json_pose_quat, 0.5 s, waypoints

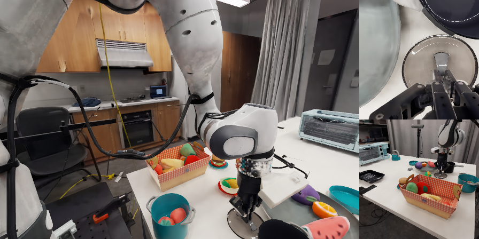R 491 -166 29, 0 0 -100, -98 22 0, 12. Camera 120 -323 440, 60 76 -26, 78 -63 -3
{"arm": {"position": [0.491, -0.166, 0.029], "rotation": [0.001, 0.626, -0.780, 0.000], "gripper": 0.012}}

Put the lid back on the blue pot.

{"arm": {"position": [0.463, -0.135, 0.115], "gripper": 0.000}}
